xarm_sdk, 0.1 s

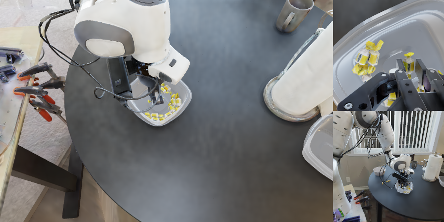R 550 -37 20, 0 -1 -100, -18 98 -1, 23. Camera 560 -374 587, 4 46 -89, 100 -7 1
arm.set_servo_cartesian([549.9, -37.0, 20.3, -179.7, 0.0, -169.6])
arm.set_gripper_position(218)

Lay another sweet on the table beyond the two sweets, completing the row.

arm.set_gripper_position(4)
